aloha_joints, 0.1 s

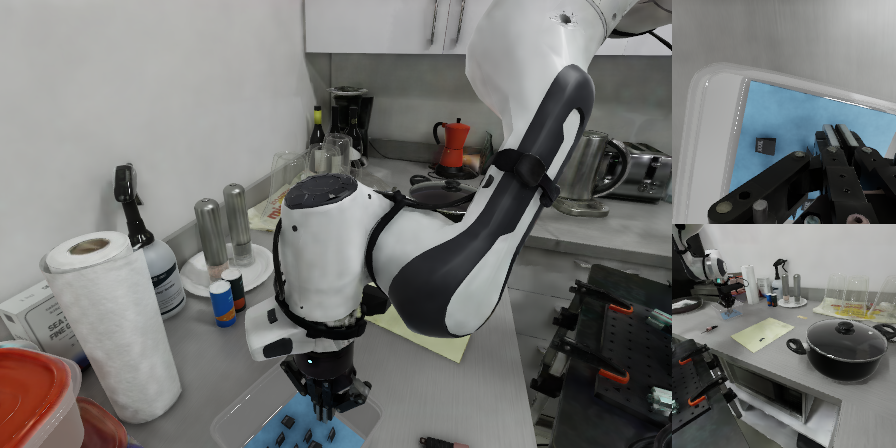R joints 22 44 22 -108 -28 145 -41, 447 434 42, 0 0 -100, -97 -24 0, 6. Camera 259 645 495, 56 -69 -47, -77 -63 1
[0.376, 0.761, 0.388, -1.876, -0.497, 2.531, -0.723, 0.06]

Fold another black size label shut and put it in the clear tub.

[0.379, 0.774, 0.388, -1.852, -0.494, 2.522, -0.726, 0.00]
